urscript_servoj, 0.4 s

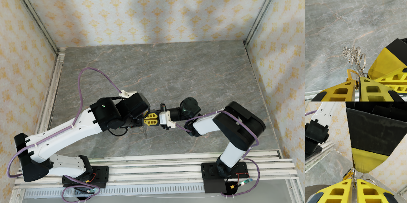R joints 41 96 27 77 -58 -30, 176 34 198, -16 99 7, 80 8 59, 3. L joints -59 75 75 -66 -14 -58, 172 64 218, 39 -22 -89, -6 -97 22, 3. Camera -170 -3 975, 48 0 -88, -3 -100 -2
servoj([0.7102, 1.6732, 0.4711, 1.3393, -1.0150, -0.5267]) # right
rq_move(246) # right
servoj([-1.0294, 1.3175, 1.3132, -1.1544, -0.2372, -1.0179]) # left
rq_move(246) # left

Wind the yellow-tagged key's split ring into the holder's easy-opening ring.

servoj([0.7103, 1.6633, 0.4423, 1.3536, -0.9482, -0.5254]) # right
rq_move(255) # right
servoj([-1.0950, 1.2547, 1.2203, -1.0256, -0.3971, -0.9993]) # left
rq_move(255) # left
